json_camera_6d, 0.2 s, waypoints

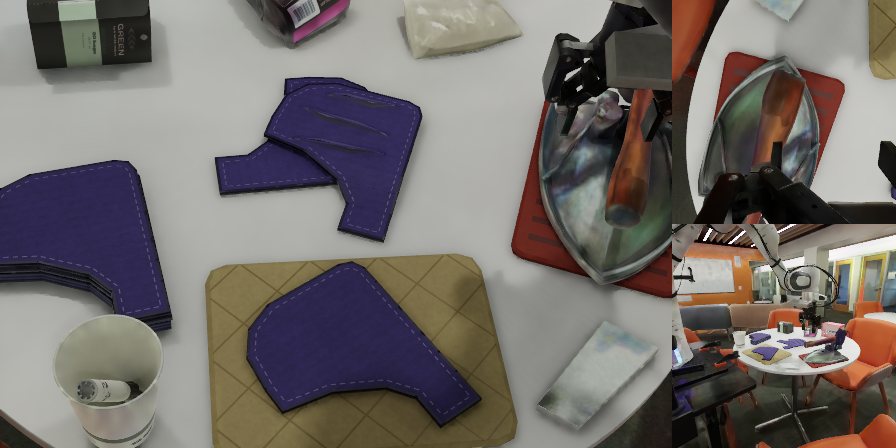R 249 -88 978, -9 61 79, -100 -6 -7, 75. Camera 871, 8 -61 -79
{"arm": {"position": [0.249, -0.088, 0.978], "rotation": [-0.006, 0.792, -0.610, -0.996, -0.062, -0.070], "gripper": 0.075}}

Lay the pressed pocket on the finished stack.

{"arm": {"position": [0.222, -0.047, 0.936], "rotation": [0.117, 0.792, -0.600, -0.990, 0.049, -0.129], "gripper": 0.075}}
